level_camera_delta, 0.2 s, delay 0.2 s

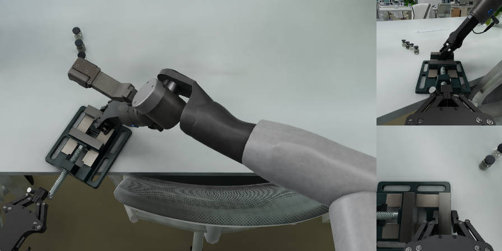R -189 821 359, -56 78 28, 45 0 89, 21. L -285 792 183, 47 5 88, 88 0 -47, 0. Camera 867, 0 93 38, 100 0 0

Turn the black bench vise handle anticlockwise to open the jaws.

R500500500500500500493 L462544518500499501500
